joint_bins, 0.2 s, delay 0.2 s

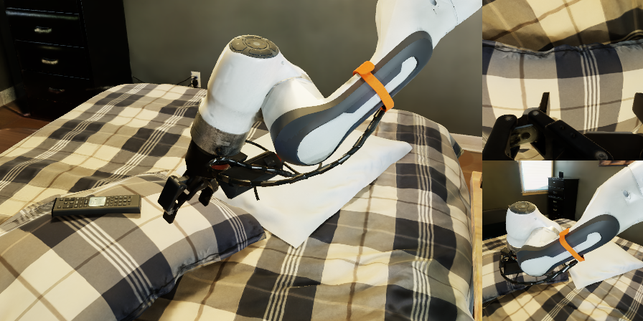R joints 55 37 -22 -92 0 146 56, 640 436 326, 37 3 -93, 27 95 13, 88. Camera 273 1056 831, 33 -81 -49, -92 -38 0

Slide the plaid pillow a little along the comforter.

done
